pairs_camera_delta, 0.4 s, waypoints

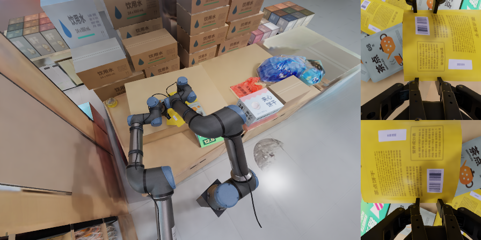R 3 -116 1279, -4 53 84, -67 -64 37, 33. L -103 -33 1236, 28 28 92, 62 68 -40, 32. Camera 1376, 0 -51 -86

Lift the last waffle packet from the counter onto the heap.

R: position x=-3 y=-1 z=+0 rotation rx=+0.3 ry=-0.6 rz=-1.5 grip=-1 | L: position x=+1 y=-1 z=+1 rotation rx=+0.6 ry=+0.0 rz=-1.4 grip=-1
